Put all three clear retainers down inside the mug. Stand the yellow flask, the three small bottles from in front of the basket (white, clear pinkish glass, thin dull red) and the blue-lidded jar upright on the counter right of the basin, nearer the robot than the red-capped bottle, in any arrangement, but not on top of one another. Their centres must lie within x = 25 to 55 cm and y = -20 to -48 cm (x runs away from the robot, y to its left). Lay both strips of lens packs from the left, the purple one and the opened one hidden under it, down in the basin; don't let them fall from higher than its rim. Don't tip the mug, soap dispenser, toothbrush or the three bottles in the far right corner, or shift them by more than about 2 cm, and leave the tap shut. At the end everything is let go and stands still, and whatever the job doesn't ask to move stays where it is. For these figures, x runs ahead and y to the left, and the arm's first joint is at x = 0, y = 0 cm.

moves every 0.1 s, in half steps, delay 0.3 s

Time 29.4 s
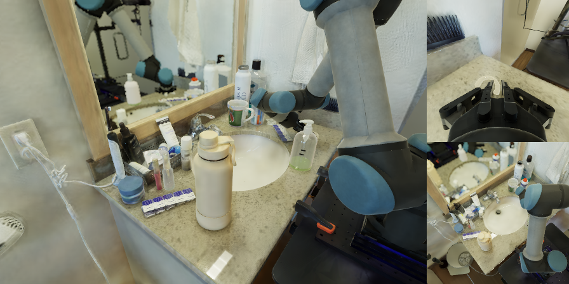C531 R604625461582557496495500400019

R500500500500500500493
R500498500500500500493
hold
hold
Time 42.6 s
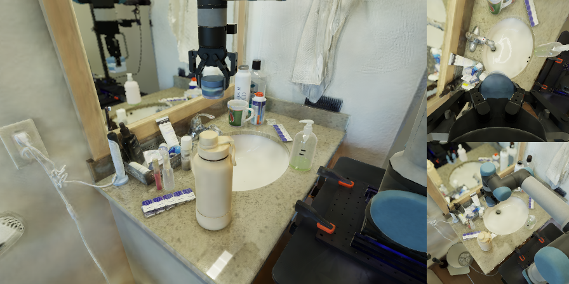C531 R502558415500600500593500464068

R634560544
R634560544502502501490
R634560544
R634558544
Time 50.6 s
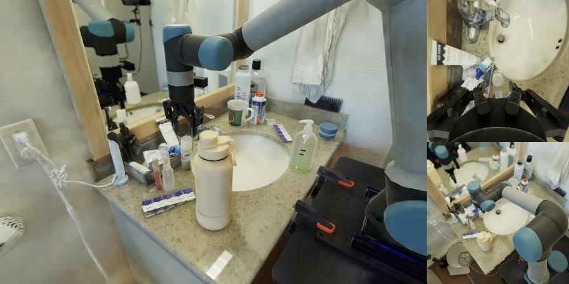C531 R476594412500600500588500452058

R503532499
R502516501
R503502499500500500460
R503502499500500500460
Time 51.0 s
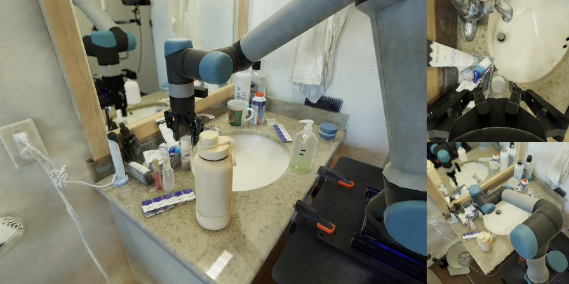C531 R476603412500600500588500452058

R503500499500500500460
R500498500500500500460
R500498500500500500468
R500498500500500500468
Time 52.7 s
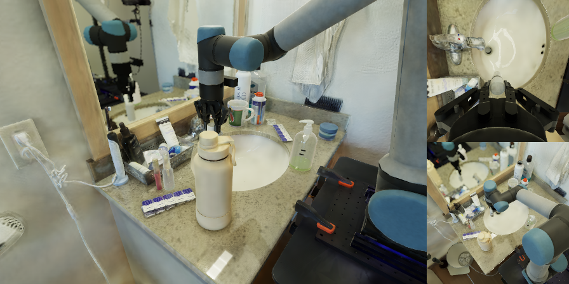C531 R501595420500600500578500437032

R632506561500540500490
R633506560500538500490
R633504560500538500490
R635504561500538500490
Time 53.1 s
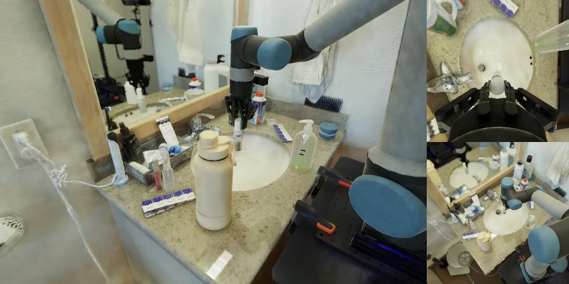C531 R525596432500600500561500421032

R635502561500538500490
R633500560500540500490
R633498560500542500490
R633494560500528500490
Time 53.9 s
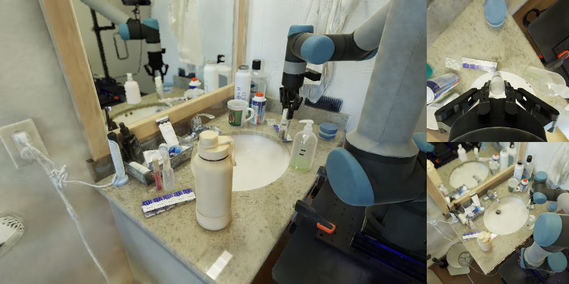C531 R573596454500600500520500402032

R593504546
R555530528
R532544517
R509534504
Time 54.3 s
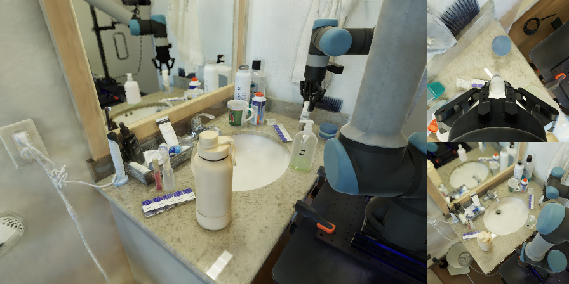C531 R595594464500600500520500402032

R505516503
hold
hold
hold
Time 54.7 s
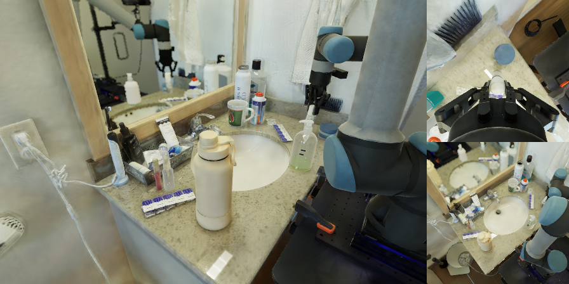C531 R601599467500600500520500402032

hold
R500510500
R500518500
R500524500
R501524498
R501516498
R501508498
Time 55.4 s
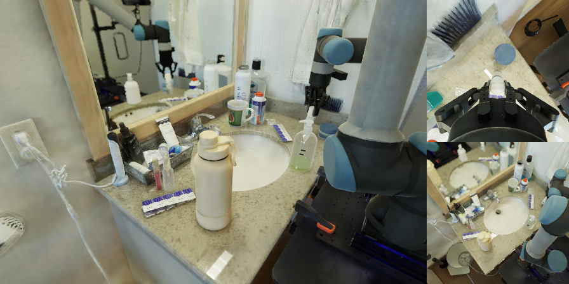C531 R601601467500600500520500402032

R499502497500500500522
R499502497500500500522
R498502499500500500522
R500500500500500500516
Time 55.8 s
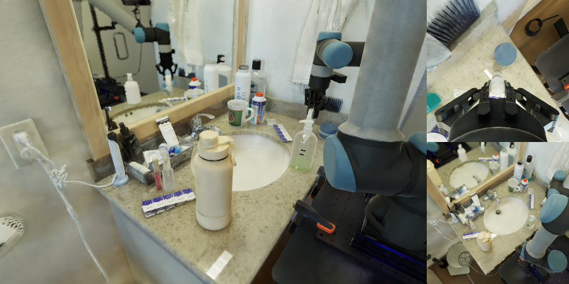C531 R601603467500600500520500402032

hold
hold
hold
R500468500
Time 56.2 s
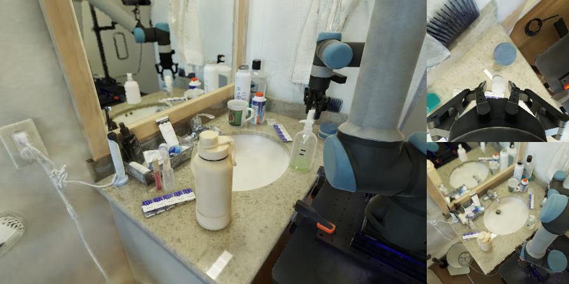C531 R601604467500600500520500402054

R500438500
R490406498
R481396493
R450386479
R427384468
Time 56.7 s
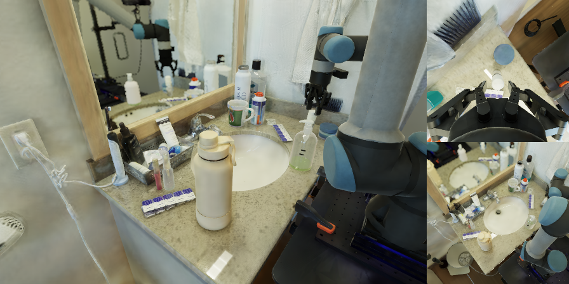C531 R601597466500600499520499402054

R399392455
R395400451
R382428441
R374450435
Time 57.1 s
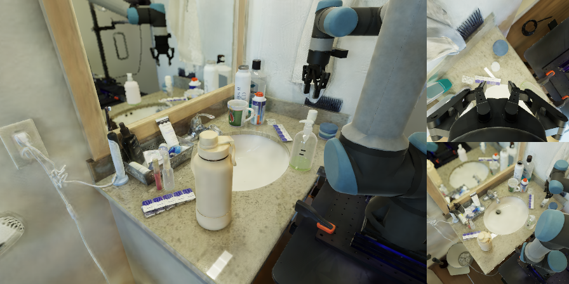C531 R591578462500600499520499402054

R366482429502500501495
R366498427502500501495
R369516426500500500494
R370526424
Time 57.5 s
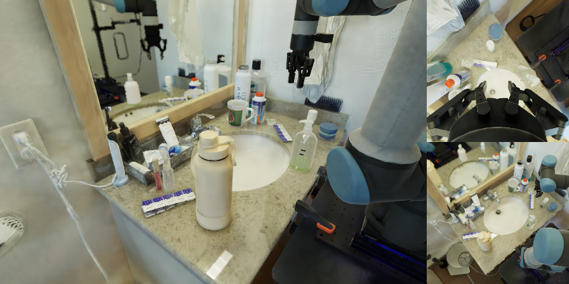C531 R570566451500600500520500402054

R371536422
R371540422
R372542425
R372542425
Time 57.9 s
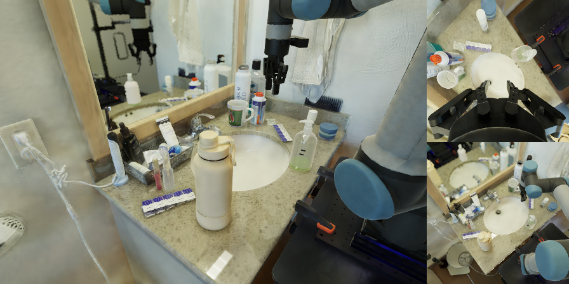C531 R546569438500600500520500402048

R373542423
R371538422
R371534422500500500495
R370532424502500501495
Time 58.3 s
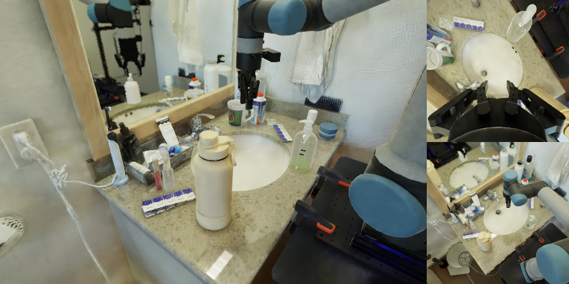C531 R523576424500600500520500402048

R369526421502500501495
R370520420
R370508415
R372500414
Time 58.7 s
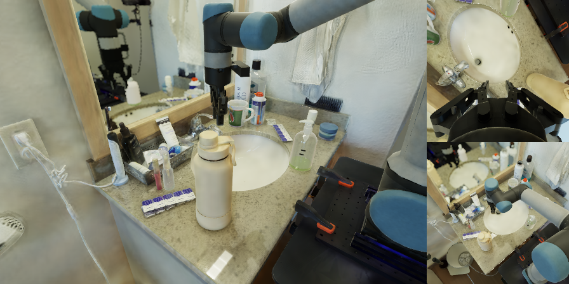C531 R500582410500600500520500402043

R384498422
R397502428
R430522452
R455538468
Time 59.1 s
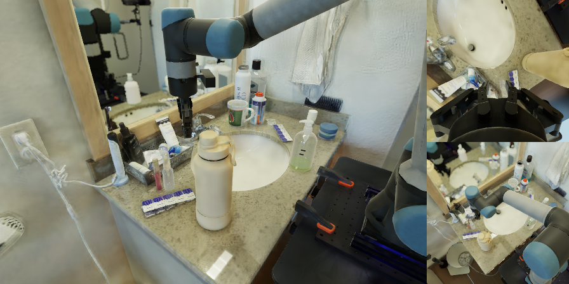C531 R477584395500600501520500402042

R484534488
R492516494
hold
hold
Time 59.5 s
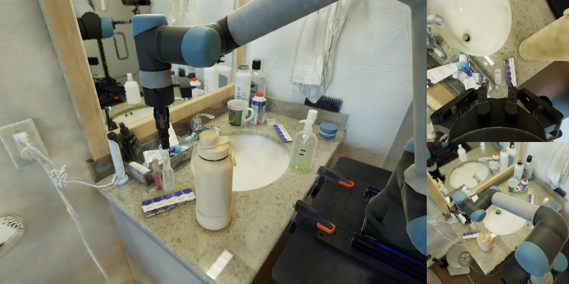C531 R465587387500600501520501402042

R498512499
R496522498
R498540499
R498552499
R501558498
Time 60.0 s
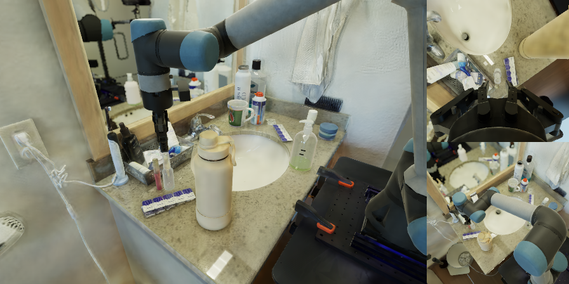C531 R464589386500600501520501402042

R501554498
R503534499
R503516499
R501502498498500499460
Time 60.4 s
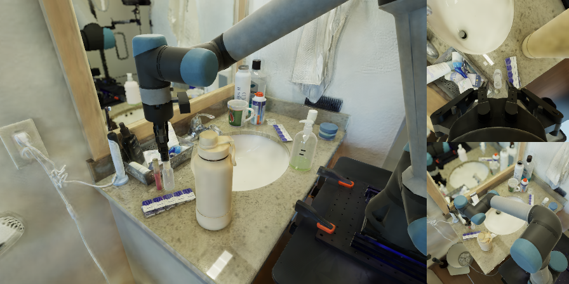C531 R464598386500600501520501402042

R501502498498500499460
R500500500500500500460
R499500502500500500473
R500500500500500500481
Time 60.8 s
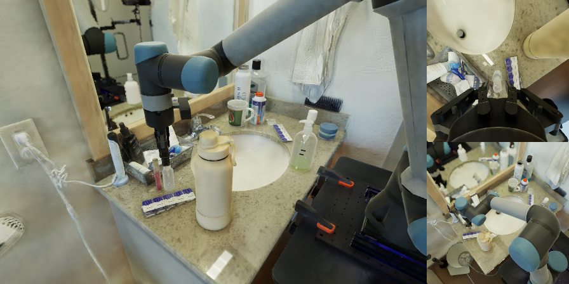C531 R464601386500600500520500402034

R501500498500500500481
R500500500500500500481
hold
hold
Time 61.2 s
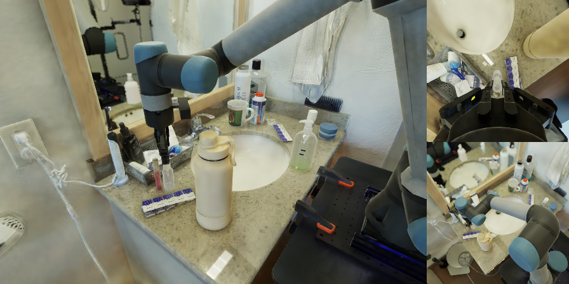C531 R464600386500600500520500402019

hold
hold
R512474499
R525448498
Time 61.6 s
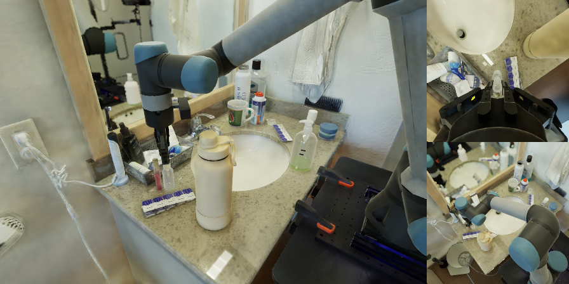C531 R464601386500600500520500402019

R551436508500504500490
R570444519500508500490
R601470543500514500490
R620490560500520500490
R634504571502522501490
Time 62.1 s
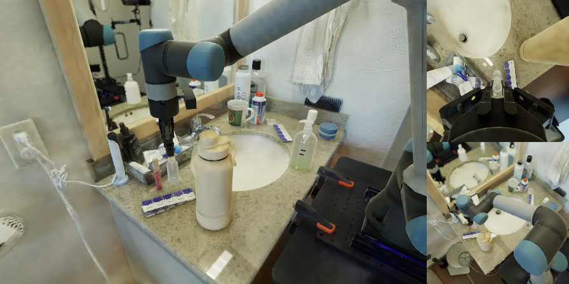C531 R470593387501600500519500402019

R634504571501522503490
R634502571501520503490
R634500571500522500490
R634498571500526500490
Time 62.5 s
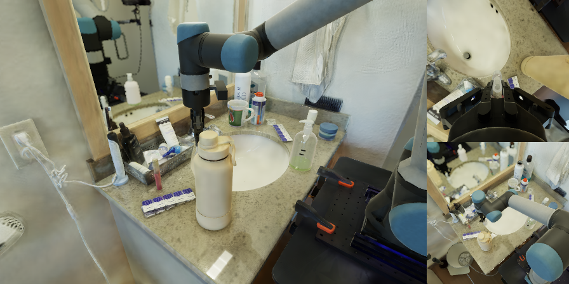C531 R491591397501600500507500400019

R636498572500530500490
R636496572502532501490
R636496572502530501490
R637494570502530501490
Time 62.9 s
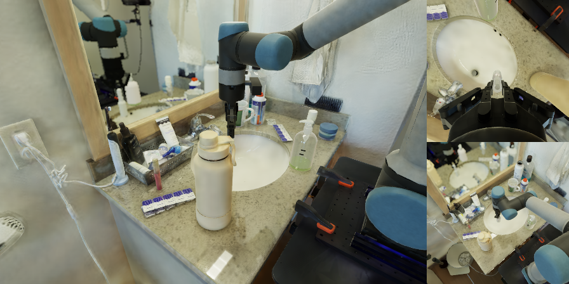C531 R516592410501600500492500400019

R637494570500530500490
R637492566500532500490
R638494564500532500490
R642494559502522501490
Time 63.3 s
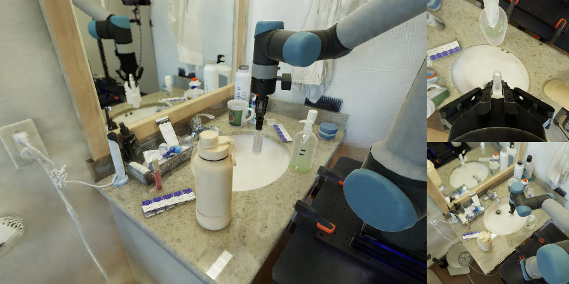C531 R541592423500600500473500404019

R643494558502512501490
R643492553502504501490
R644490551500506500490
R644490547
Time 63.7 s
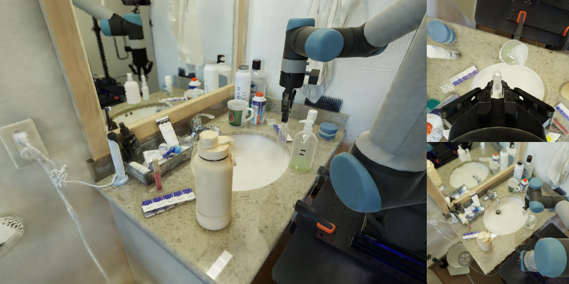C531 R566591434500600500457500410019

R646488546500506500490
R625502540
R605514535
R562536522
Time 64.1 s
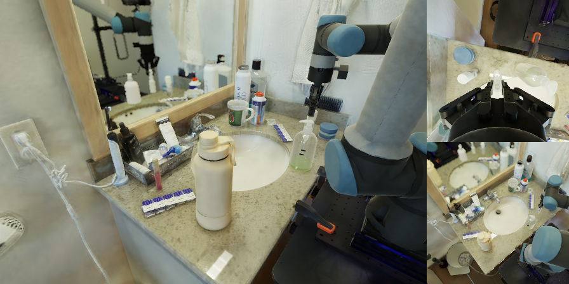C531 R592590443500600500454500411019

R535544514
R509534504
R505514503
hold
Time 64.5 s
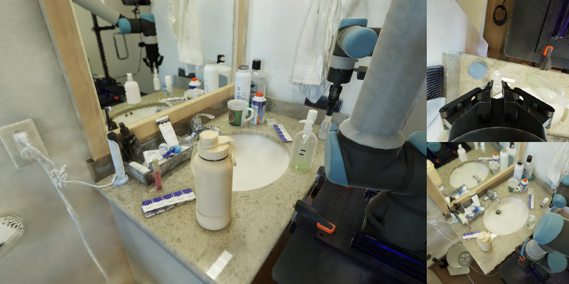C531 R609593449500600500453500412019

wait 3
R500506500
R499516502
R500520500
R500520500
R501512498
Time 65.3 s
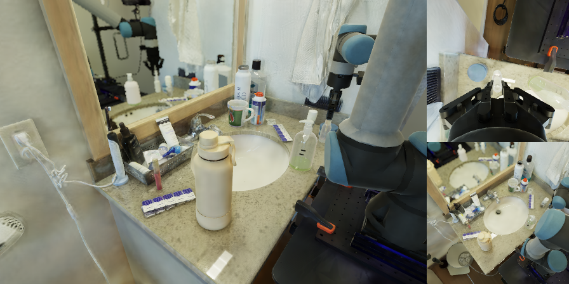C531 R610597449500600500453500412019

R500508500
R498502499500502500521
R498502499500502500521
R498500499500502500521
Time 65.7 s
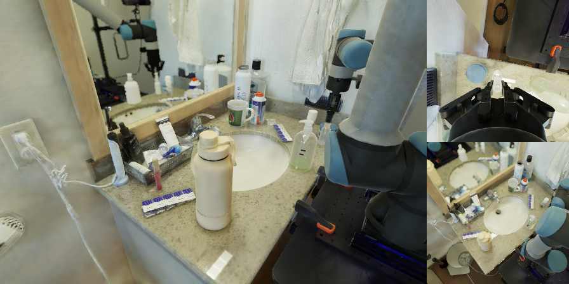C531 R610600449500600500453500412019

R498500499500500500513
hold
hold
hold
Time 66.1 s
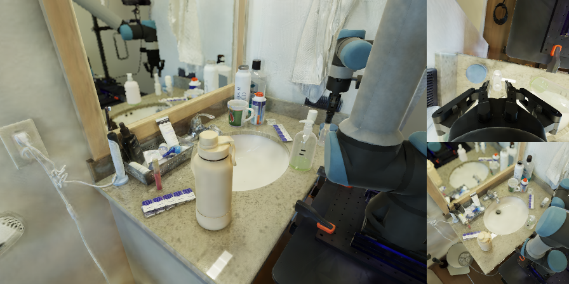C531 R610600449500600500452500412040

hold
R500470500
R500440500
R478422496
R455428492
R409472482
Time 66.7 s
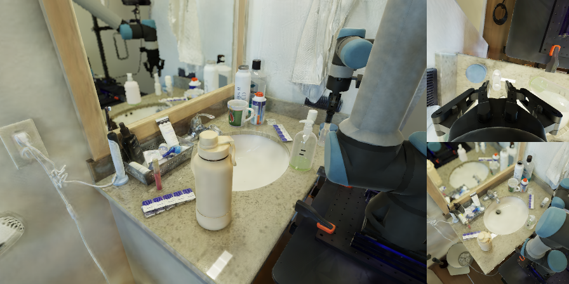C531 R610597449500600500452500412040

R383510477
R360538470
R360538470
R358532465
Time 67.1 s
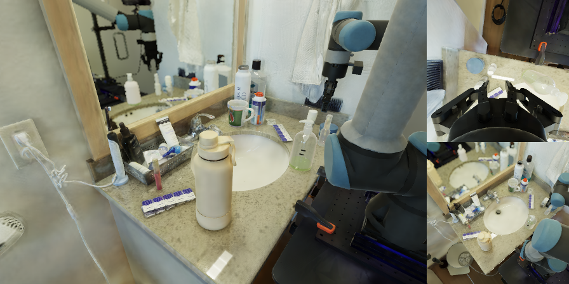C531 R599588447500600500452500412040

R359528461
R360516455
R359508452
R361494449
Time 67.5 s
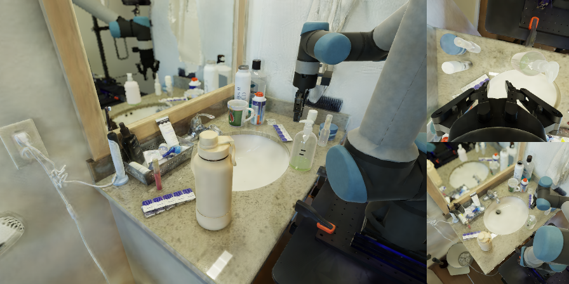C531 R570595440500600500452500412040

R362486445
R365482439
R364484437
R367486436
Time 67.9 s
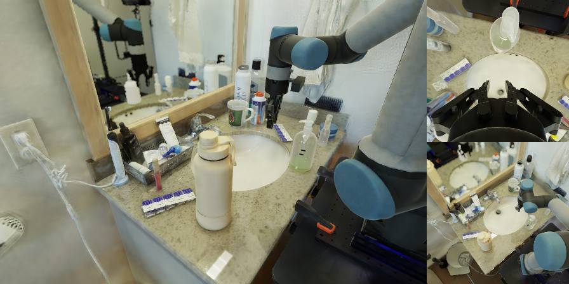C531 R548596431500600500452500412040

R367488436
R367488434
R366488433
R366488433
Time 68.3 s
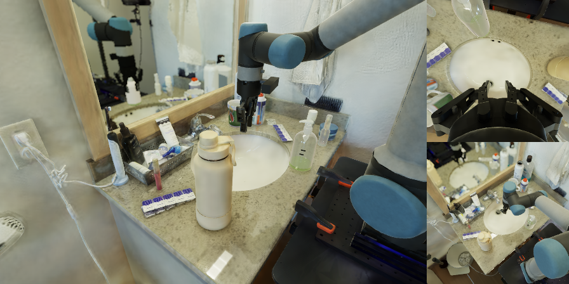C531 R524593420500600500452500412040

R366488433
R366490431
R366490431
R366490431
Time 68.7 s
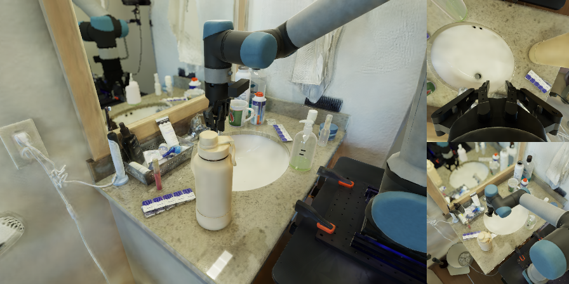C531 R500591407500600500452500412040

R366488433
R378496439
R393504446
R428526464
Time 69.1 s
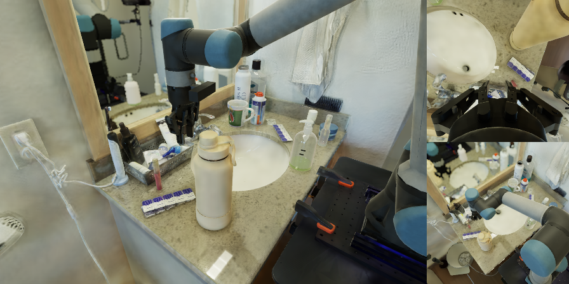C531 R475589394500600500452500412040

R455540479
R484534492
R493514497
hold
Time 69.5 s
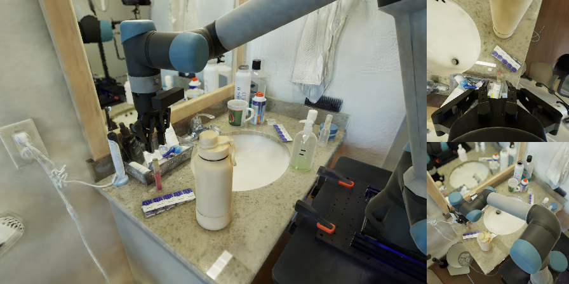C531 R458591386500600500452500412040

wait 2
R497510503
R497520503
R497540503
R499552502
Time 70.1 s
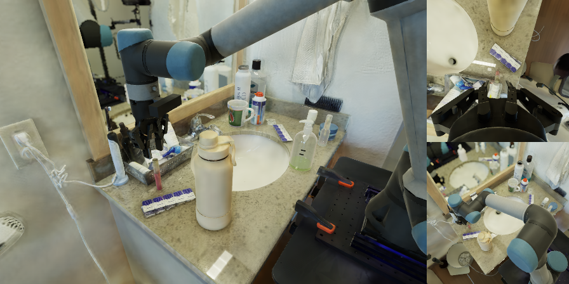C531 R457594385500600500452500412040

R500558500
R502554501
R502536501
R503518499
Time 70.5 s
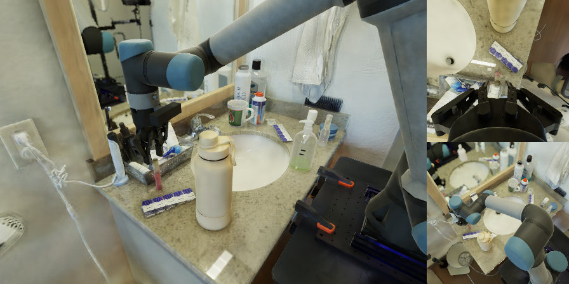C531 R456600385500600500452500412040

R502504501500500500460
R502502501500500500460
R502500501500500500461
R502500501500500500476
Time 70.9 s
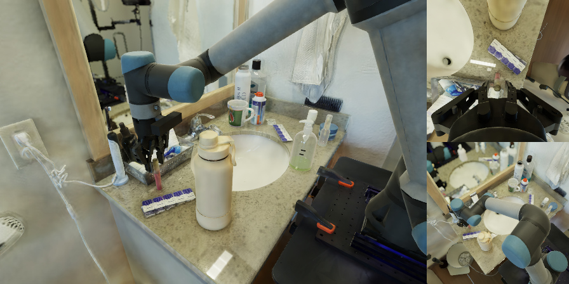C531 R456606385500600500452500412040

R502500501500500500484
R502500501500500500484
R502500501500500500484
hold
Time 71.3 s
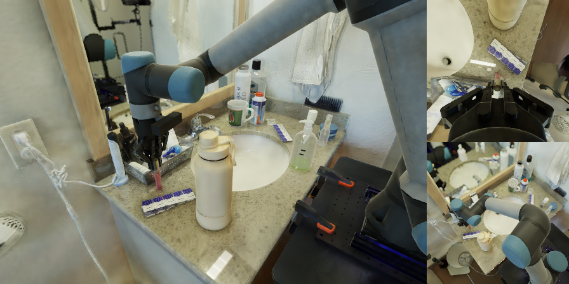C531 R456606385500600500452500412017

R507476490
R511450481
R533442495
R549452518500498500490
R578478556500496500490
R594496577
R613506590500494500490
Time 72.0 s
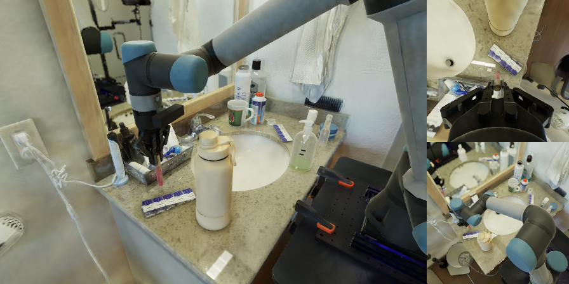C531 R460599384500600500452500412017

R614502586500494500490
R617500585500492500490
R618500583
R618498583501494503490
